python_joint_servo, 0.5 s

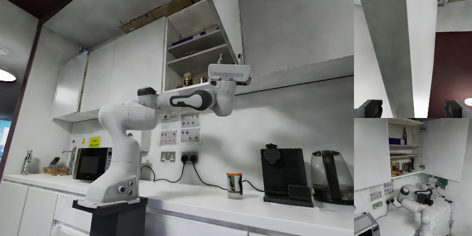R joints -137 -63 74 -136 -96 101 140, 205 -408 644, -42 -29 86, -8 96 28, 67. Camera -517 -570 158, 82 51 25, 52 -85 3
arm.servo_j([-2.392, -1.103, 1.287, -2.374, -1.678, 1.759, 2.444])
arm.gripper.move(0.067)

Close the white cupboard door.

arm.servo_j([-2.377, -1.059, 1.286, -2.369, -1.689, 1.733, 2.428])
arm.gripper.move(0.068)
